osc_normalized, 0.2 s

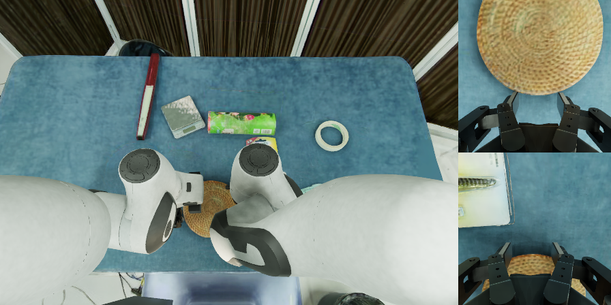R 356 -28 35, -4 2 -100, -99 -13 3, 52. L 330 144 41, -1 -6 -100, -99 -13 2, 52. Camera 183 3 829, 38 3 -92, 10 -99 1

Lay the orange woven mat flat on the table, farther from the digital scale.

[-0.074, -0.098, -0.081, -0.001, 0.004, -0.026, -0.22, -0.059, -0.088, -0.079, -0.007, -0.007, -0.030, -0.22]
